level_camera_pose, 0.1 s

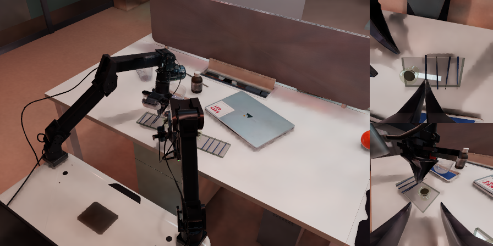R -54 892 1079, -25 28 93, 97 0 26, 58. L -101 890 1155, -11 97 -23, -89 0 45, 3. Camera 940, 0 63 78, 100 0 0
R486723520475528593597500526058 L475722539489597477411500545003

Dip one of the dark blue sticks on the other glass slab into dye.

L475724539489597477411500545000
